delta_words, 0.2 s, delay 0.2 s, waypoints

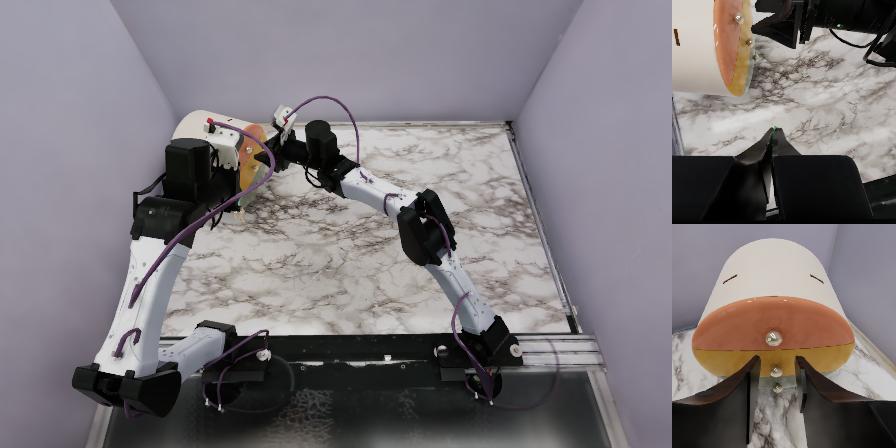R -191 734 642, -93 2 38, 38 -2 93, 37. L -208 639 449, 19 59 79, 97 0 -24, 2. Camera 954, 0 87 50, 100 0 0

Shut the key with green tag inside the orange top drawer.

R left 8 up 3 away 2 tipnear 1 open 1 L right 0 tipaway 0 close 2
